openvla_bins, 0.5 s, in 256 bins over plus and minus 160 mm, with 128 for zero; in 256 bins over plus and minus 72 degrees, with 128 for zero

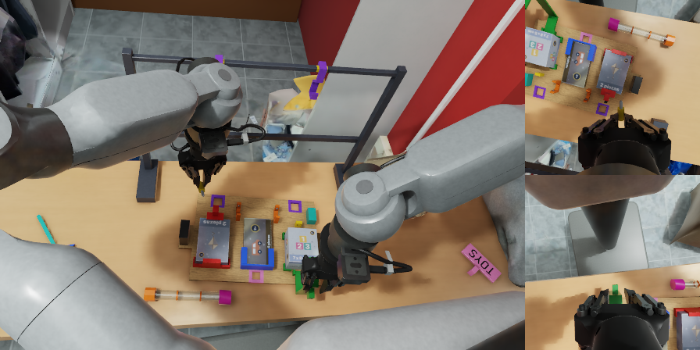R 103 230 776, -14 61 78, -99 -8 -12, 32. L -134 22 841, -16 53 83, -95 14 -28, 12. Camera 873, 14 -55 -83

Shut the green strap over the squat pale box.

127 133 134 128 128 128 87 128 128 128 128 128 128 1
